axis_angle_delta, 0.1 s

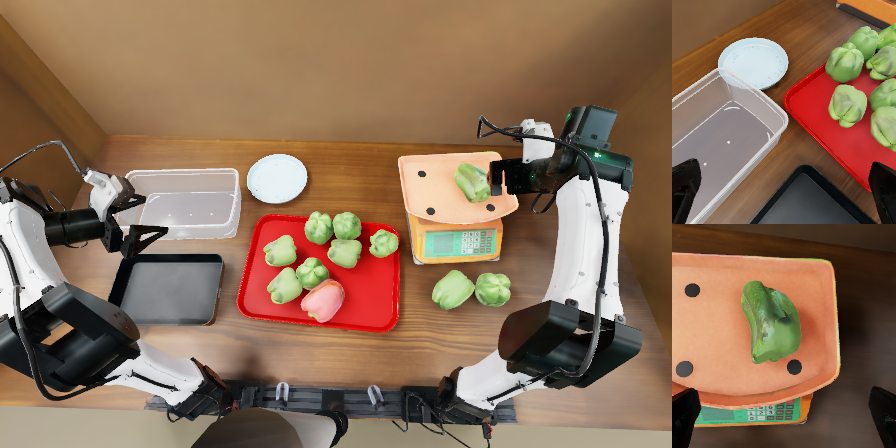R 427 -372 282, 58 -2 -81, 8 -99 8, 93. L 318 375 272, 54 -60 -59, -73 -69 3, 96. Camera -4 -12 845, 48 2 -88, 3 -100 0

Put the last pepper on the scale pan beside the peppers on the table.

right position: 2.5 0.2 -2.4; rotation: 0.12 0.24 0.96 13.6; gripper: 9.4
left position: 0.0 0.0 0.0
